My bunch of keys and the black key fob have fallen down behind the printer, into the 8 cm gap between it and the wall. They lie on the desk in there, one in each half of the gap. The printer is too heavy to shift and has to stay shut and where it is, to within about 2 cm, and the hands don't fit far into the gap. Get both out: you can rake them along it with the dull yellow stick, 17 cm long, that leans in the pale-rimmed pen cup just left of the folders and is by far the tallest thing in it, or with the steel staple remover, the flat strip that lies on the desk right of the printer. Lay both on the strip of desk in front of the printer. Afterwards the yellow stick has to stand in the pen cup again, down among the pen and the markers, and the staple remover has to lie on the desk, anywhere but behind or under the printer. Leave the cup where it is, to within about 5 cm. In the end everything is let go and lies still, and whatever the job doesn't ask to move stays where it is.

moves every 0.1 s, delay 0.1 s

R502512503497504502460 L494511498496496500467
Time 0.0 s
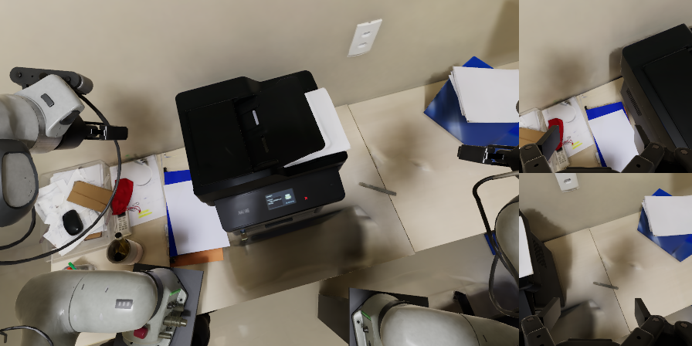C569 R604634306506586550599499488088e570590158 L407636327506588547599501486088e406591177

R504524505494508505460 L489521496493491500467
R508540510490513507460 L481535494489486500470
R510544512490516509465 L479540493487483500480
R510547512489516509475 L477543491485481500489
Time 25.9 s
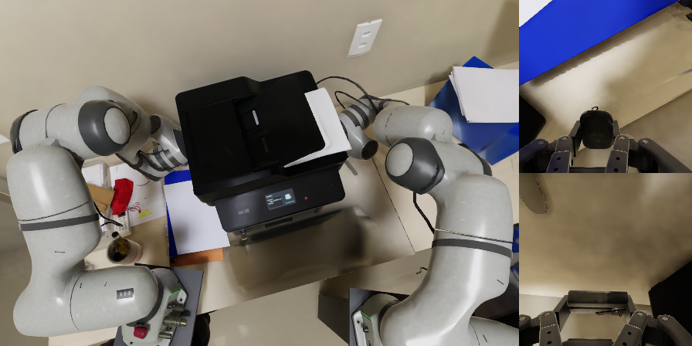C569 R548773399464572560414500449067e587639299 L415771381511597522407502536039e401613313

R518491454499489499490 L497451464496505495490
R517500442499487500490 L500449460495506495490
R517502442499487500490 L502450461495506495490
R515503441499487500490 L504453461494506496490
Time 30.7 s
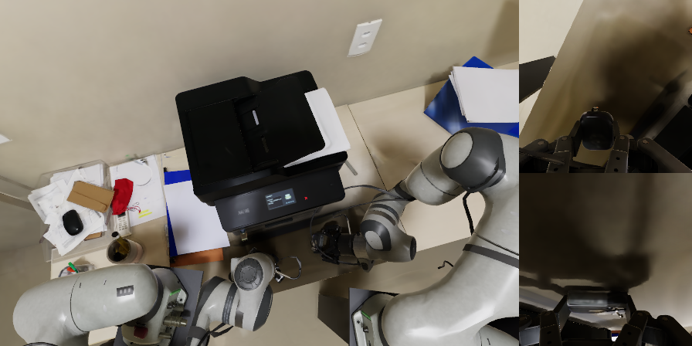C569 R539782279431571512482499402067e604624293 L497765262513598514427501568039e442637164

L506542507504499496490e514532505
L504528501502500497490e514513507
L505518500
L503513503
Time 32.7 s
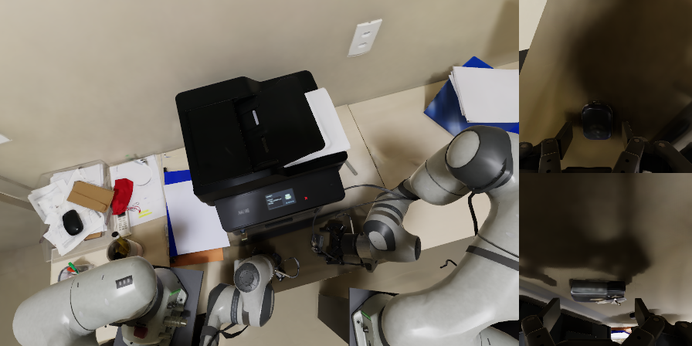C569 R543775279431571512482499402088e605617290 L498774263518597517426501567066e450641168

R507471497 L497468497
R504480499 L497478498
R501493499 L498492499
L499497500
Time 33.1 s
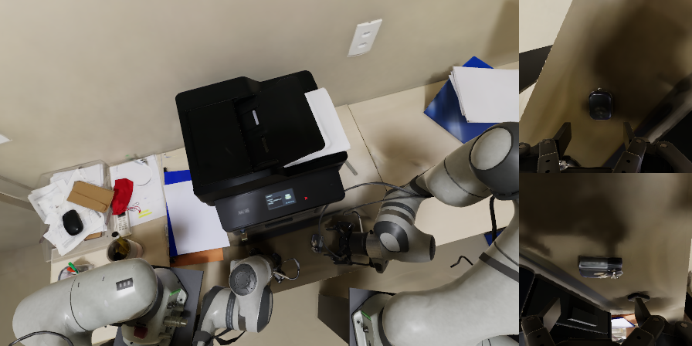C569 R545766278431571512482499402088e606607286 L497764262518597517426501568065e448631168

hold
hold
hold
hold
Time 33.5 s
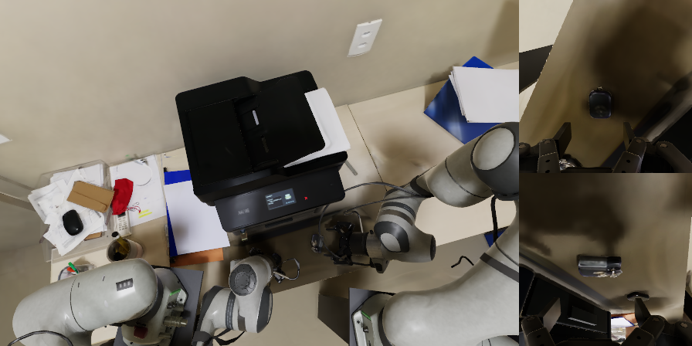C569 R545766278431571512482499402088e606607285 L497764262517597517426501568065e448630168

hold
hold
hold
hold
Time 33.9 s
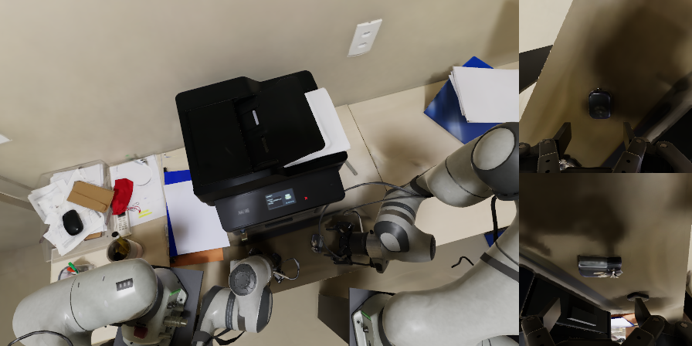C569 R545767278431571512482499402088e606607285 L497765262517597517426501568065e448630168

hold
hold
hold
hold
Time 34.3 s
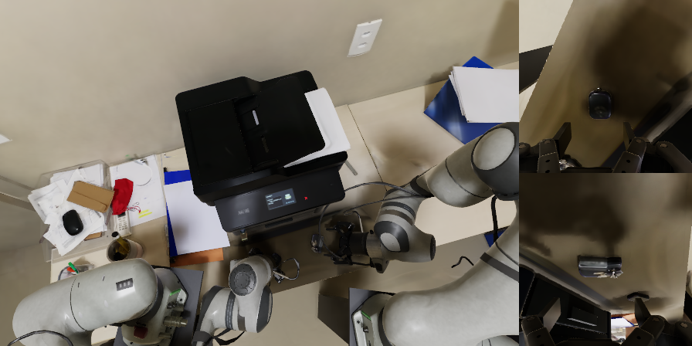C569 R545767278431571512482499402088e606607285 L497765262517597517426501568065e448630168

hold
hold
hold
hold
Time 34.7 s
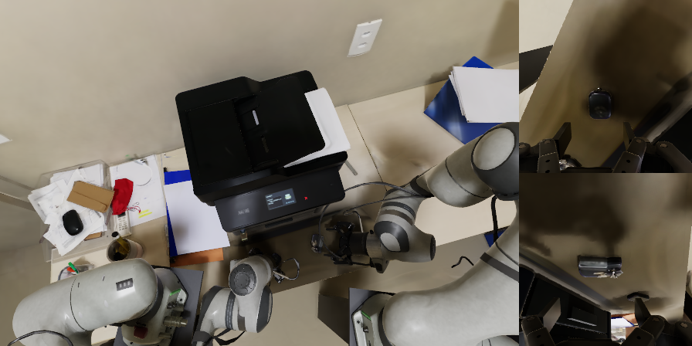C569 R545767278431571512482499402088e606607285 L497765262517597517426501568065e448630168

done
